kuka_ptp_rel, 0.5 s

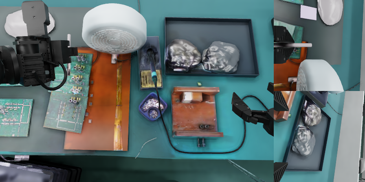R joints 5 -15 -20 -139 11 74 49, 476 -333 120, 77 23 -60, 28 -96 -1, 108. L joints -113 48 -123 -100 145 20 51, 579 205 133, 46 4 -89, 7 -100 -1, 10. Camera 273 -3 753, 28 0 -96, 1 -100 1

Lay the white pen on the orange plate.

L: PTP_REL {A1 -0.55, A2 0.14, A3 0.31, A4 -3.32, A5 -0.54, A6 0.65, A7 0.02}
L: GRIP(0.0)
